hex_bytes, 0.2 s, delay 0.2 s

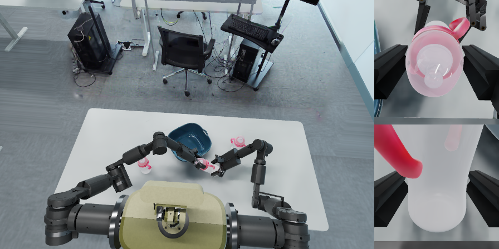R 160 1213 441, -61 79 -10, -2 11 99, 63. L 90 1132 450, 65 75 -9, 29 -36 -89, 57. Camera 1289, 0 85 53, 100 -1 0

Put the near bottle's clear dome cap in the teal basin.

7F38017FF800800800B5B80C81777C800800800C8C
